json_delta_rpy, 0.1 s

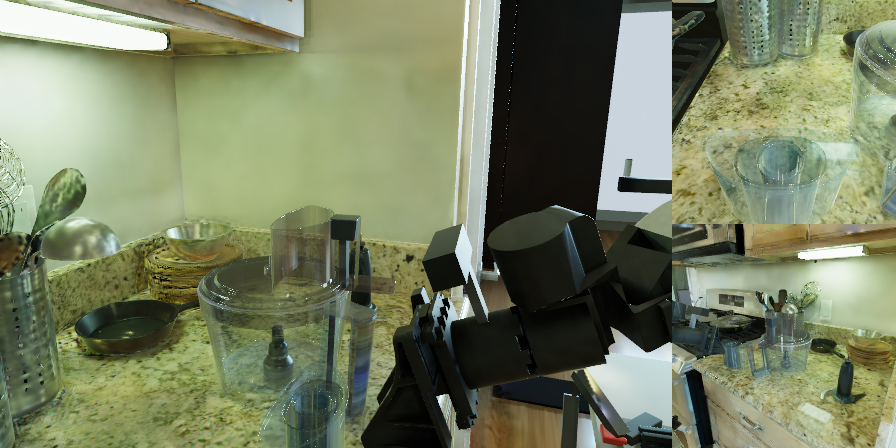R 345 140 98, 92 8 -38, 9 -100 0, 59. Camera 233 528 378, 37 -90 -24, -93 -38 0

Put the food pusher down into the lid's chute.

{"arm": {"position": {"x": 2.7, "y": 0.3, "z": -1.3}, "rotation": {"roll": 0.0, "pitch": -0.2, "yaw": 0.0}}}
